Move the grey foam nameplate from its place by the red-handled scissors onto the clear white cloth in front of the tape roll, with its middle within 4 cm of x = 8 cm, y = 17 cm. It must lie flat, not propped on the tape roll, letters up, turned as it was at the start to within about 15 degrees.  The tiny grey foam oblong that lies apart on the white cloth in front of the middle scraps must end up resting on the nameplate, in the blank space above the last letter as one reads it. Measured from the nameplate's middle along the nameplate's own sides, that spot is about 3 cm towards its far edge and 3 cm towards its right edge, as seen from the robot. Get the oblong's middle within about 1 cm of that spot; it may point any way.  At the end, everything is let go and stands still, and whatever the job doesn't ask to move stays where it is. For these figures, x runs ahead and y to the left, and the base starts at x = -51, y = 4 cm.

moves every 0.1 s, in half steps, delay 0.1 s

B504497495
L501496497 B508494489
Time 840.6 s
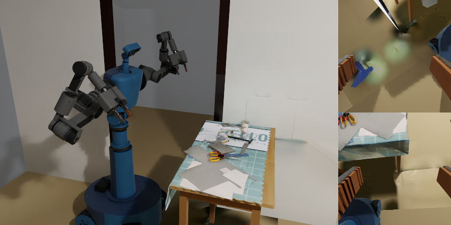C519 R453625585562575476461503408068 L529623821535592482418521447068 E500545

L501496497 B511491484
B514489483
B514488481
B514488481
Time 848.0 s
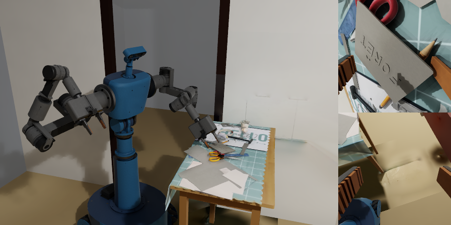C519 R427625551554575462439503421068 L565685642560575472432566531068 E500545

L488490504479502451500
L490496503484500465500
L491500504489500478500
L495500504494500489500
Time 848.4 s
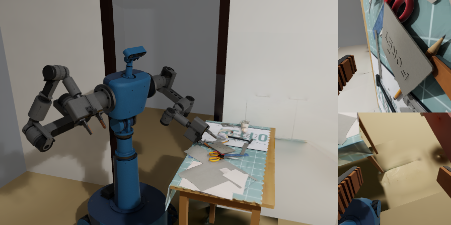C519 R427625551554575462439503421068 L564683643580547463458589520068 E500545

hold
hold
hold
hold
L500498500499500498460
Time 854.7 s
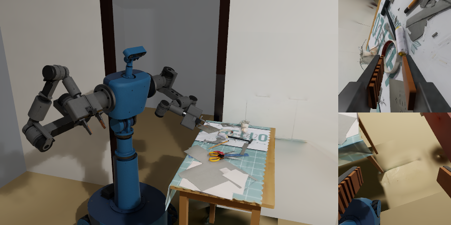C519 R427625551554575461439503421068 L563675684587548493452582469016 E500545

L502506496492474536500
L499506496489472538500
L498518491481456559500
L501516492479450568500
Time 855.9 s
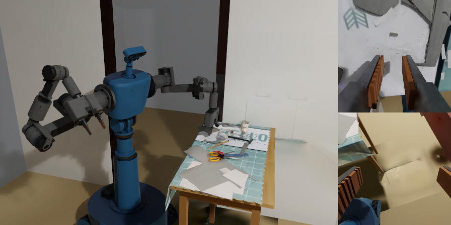C519 R427625551554575461439503421068 L564687677495600502456500410016 E500545

L502508499
hold
hold
hold
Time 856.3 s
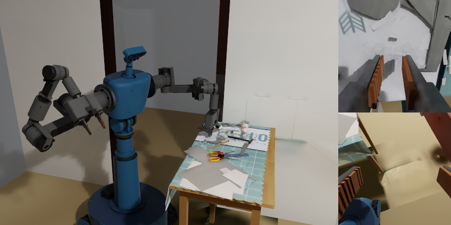C519 R427625551554575461439503421068 L565688676495600502457500410016 E500545

L506506501
L512512499
L509514496
L508514494
L506512495
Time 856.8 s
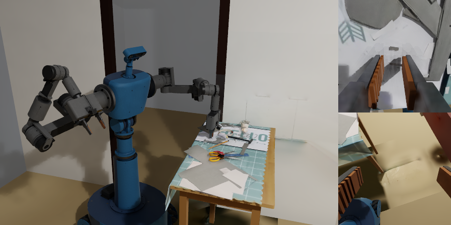C519 R427625551554575461439503421068 L567690676495600502457500410016 E500545

L503508498
L500506500
L500506500
hold
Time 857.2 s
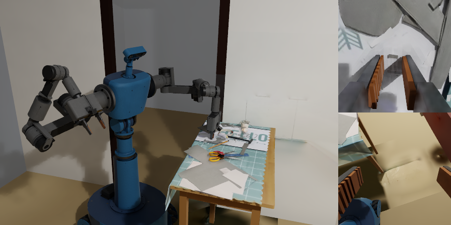C519 R427625551554575461439503421068 L567692675495600502457500410016 E500545

hold
hold
hold
L500500500500500500491
L500500500500500500491
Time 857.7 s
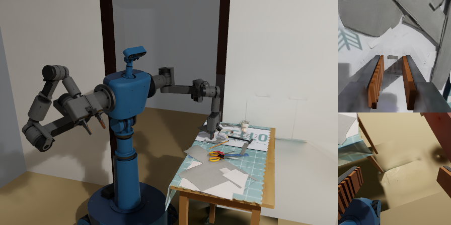C519 R427625551554575461439503421068 L567692675495600502457500410012 E500545

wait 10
L500496500
L500492500
L500486500
L500480500
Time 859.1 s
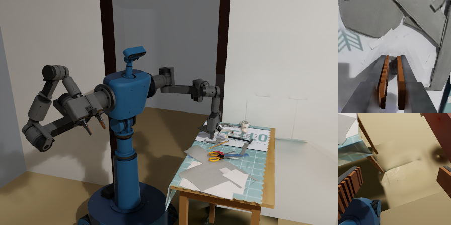C519 R427625551554575461439503421068 L567692675495600502457500410007 E500545

L500480500
L500482500
L500490500
hold
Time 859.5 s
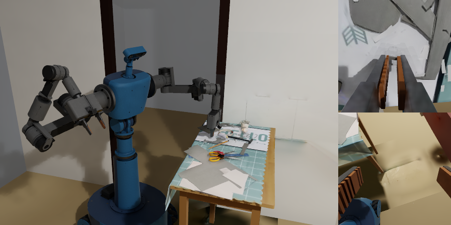C519 R427625551554575461439503421068 L567688675495600502457500410007 E500545

hold
hold
L504498519
L506496538
L516492575
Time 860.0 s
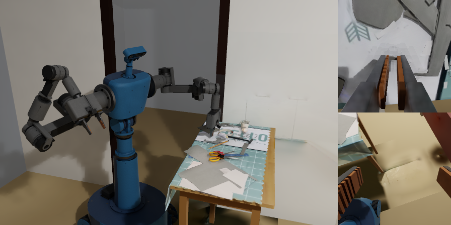C519 R426625551554575461439503421068 L567688678495600502456500410007 E500545

L523488608
L531492622
L528500624
L525510596
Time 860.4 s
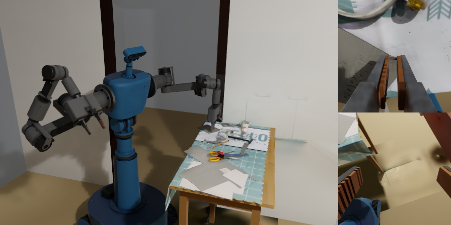C519 R426625551554575461438503421068 L572686700495600502455500410007 E500545

L525518569
L517522532
L514522505
L508516497
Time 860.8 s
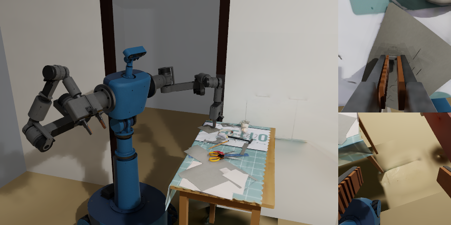C519 R427625551554575462439503421068 L576689713495600502457500410007 E500545

L503508498
hold
hold
hold
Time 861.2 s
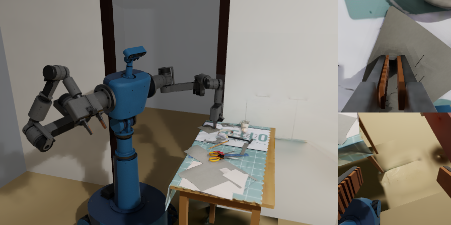C519 R427625551554575462439503421068 L577691713495600502457500410007 E500545

hold
L500500500500500500513
L500500500500500500513
hold
hold
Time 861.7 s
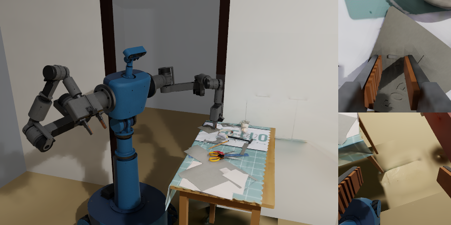C519 R427625551554575462439503421068 L577691713495600502457500410020 E500545

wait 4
L500490500
L500480500
L497458502
L492436506
L480430513
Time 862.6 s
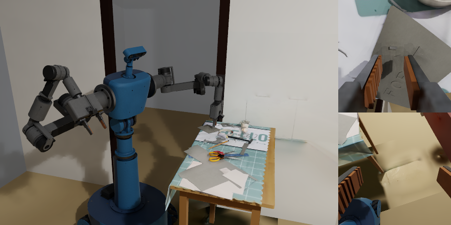C519 R427625551554575462439503421068 L576685713495600502457500410020 E500545

L470428520
L477448517
L484470512
L492486506
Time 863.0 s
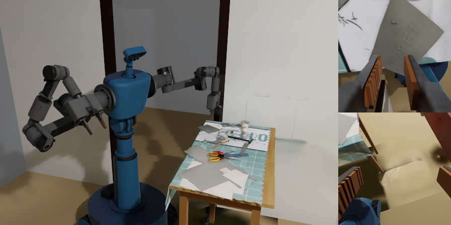C519 R427625551554575462439503421068 L571672716495600502456500410020 E500545

hold
hold
hold
hold
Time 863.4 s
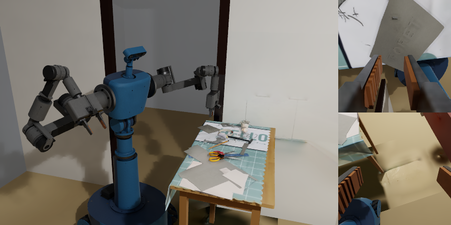C519 R427625551554575462439503421068 L570671717495600502456500410020 E500545

hold
hold
hold
hold
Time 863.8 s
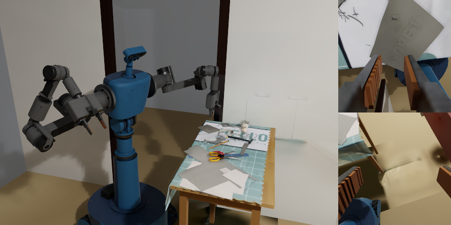C519 R427625551554575462439503421068 L570671717495600502456500410020 E500545

hold
hold
hold
hold
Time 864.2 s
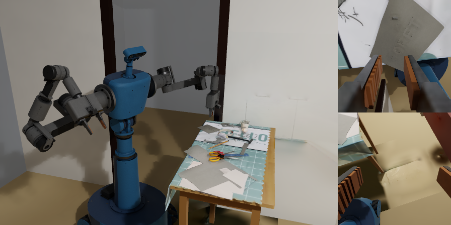C519 R427625551554575462439503421068 L570671717495600502456500410020 E500545

hold
hold
hold
hold
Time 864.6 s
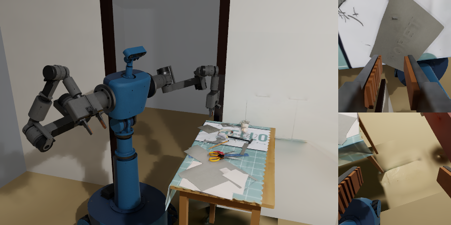C519 R427625551554575462439503421068 L570671717495600502456500410020 E500545

done
